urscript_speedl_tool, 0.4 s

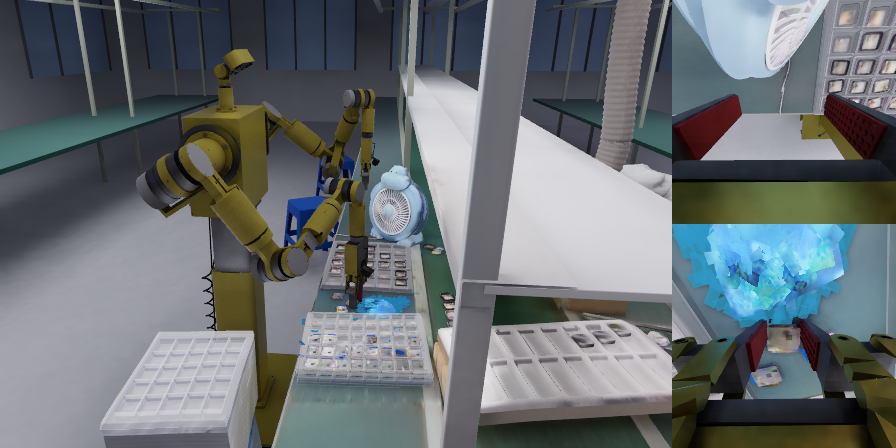R 61 746 1355, 0 100 -1, -40 0 -92, 36. L 116 543 1920, -2 100 0, -12 0 -99, 83. Camera 761, 0 34 94, 100 0 0

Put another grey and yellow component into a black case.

speedl(in_tool([0.006, 0.001, -0.038, 0.00, 0.00, 0.00]), a=5) # right
rq_move(158) # right
speedl(in_tool([0.000, 0.000, 0.000, 0.00, 0.00, 0.00]), a=5) # left
rq_move(0) # left
